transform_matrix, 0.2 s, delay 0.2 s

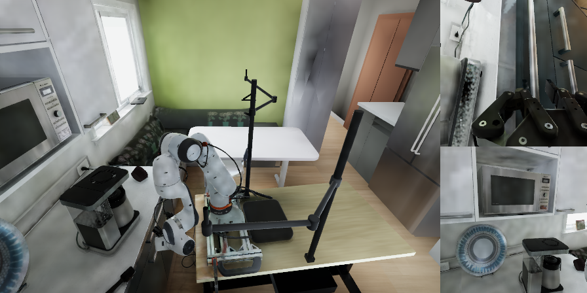R 367 63 -53, 60 -66 -45, -57 5 -82, 35. Camera 79 891 976, -8 -86 -50, -100 9 0
matrix: -0.568 -0.565 0.598 0.367 -0.749 0.055 -0.660 0.063 0.340 -0.823 -0.455 -0.053; gripper: 0.035

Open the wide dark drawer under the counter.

matrix: -0.563 -0.554 0.614 0.365 -0.761 0.058 -0.646 0.063 0.322 -0.831 -0.454 -0.053
